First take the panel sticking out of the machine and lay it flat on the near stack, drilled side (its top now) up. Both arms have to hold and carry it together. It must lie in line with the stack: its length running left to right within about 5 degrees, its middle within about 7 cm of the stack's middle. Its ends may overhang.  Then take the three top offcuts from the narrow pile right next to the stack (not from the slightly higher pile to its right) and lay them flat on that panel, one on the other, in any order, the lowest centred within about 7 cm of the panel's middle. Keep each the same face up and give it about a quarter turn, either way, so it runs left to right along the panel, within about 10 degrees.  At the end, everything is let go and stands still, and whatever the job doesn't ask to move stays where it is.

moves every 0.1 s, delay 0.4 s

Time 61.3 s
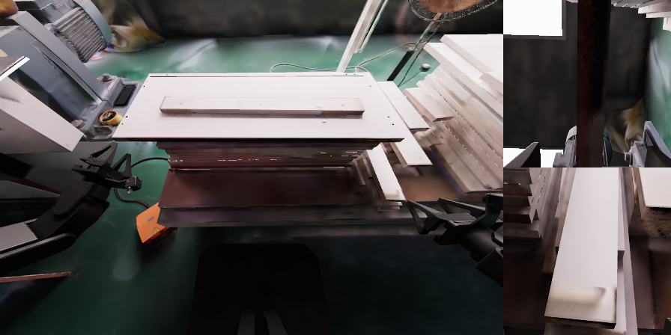C559 R615598284497549587600498504081e649506229 L409586322515499599500600501052e370532237

R498498497
R498498497
R498498497
R498498497
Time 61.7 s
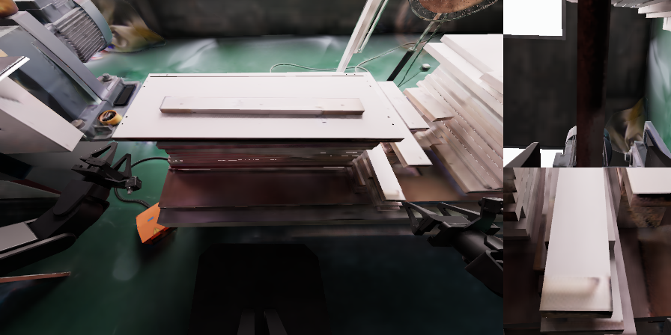C559 R614599283503549587600499497081e649509231 L409586322515499599500600501052e370532237

R499498499
R500498499
R501498499
hold
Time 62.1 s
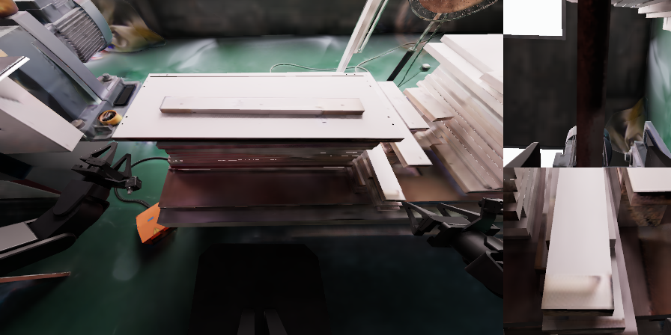C559 R614599283503549587600500496081e649510231 L409586322515499599500600501052e370532237

hold
hold
hold
R502504513
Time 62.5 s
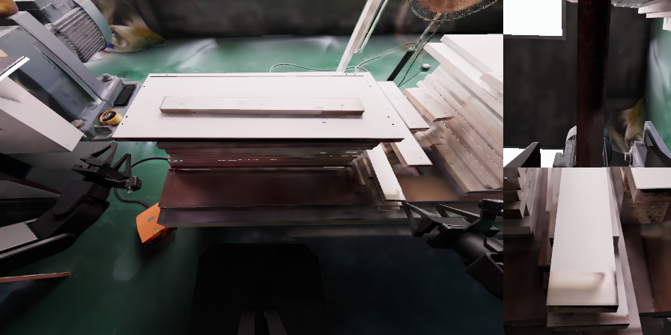C559 R613599282503549587600501496081e649510231 L409586322515499599500600501052e370532237

R502508527
R501509540
R500509547503499499500
R501507544
R502506544503501499500
R502508545
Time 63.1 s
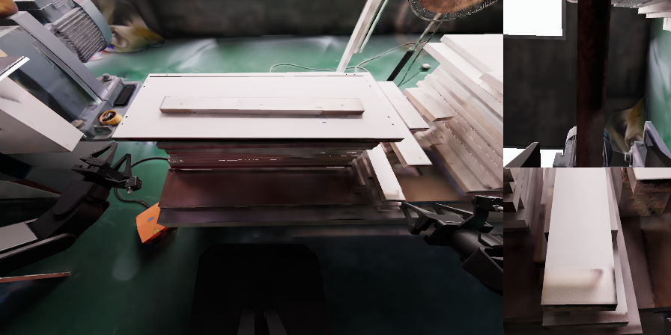C559 R614602285504552585600501495081e649511233 L409586322515499599500600501052e370532237

R501507544504500499500
R502508544503500499500
R503510544
R502504534503500499500
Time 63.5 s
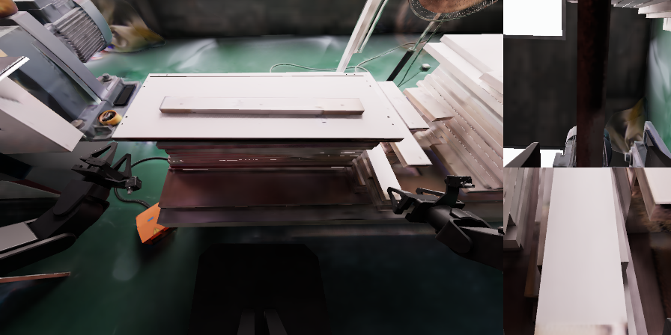C559 R614607298504553585600500495081e648517239 L409586322515499599500600501052e370532237

R502507523503500499500
R502513516
R501512513e496514506
R499505508e498509502
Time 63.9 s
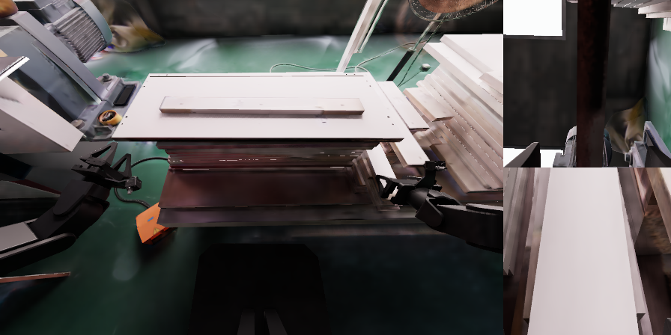C559 R614612311504553585600500496081e646523245 L409586322515499599500600501052e370532237

R500500503
R501498505
R501499504501500499460
R501499504502500499460
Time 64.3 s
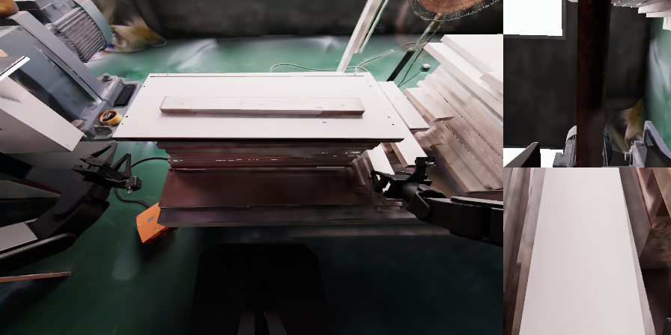C559 R614616316504551586600500495081e645527248 L409586321515499599500600501052e370532237

R499499504501499500460
R499500503501499500460
R500499503501500500460
R500500502500500500460
